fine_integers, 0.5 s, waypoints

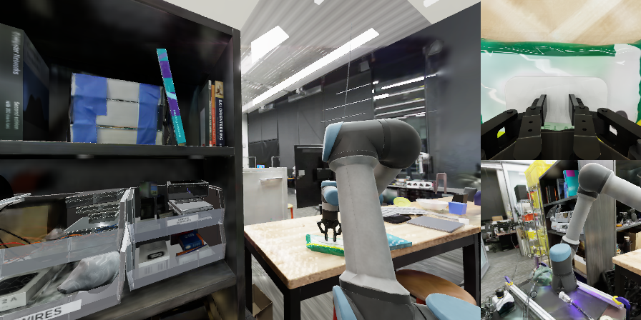R 511 -355 51, 1 -1 -100, -73 -69 0, 26. Camera -71 473 459, 89 -45 2, -45 -89 -1
51101,-35465,5109,28794,-12389,241,2633

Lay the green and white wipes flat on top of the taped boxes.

46550,-34804,4814,27469,-15247,90,2618
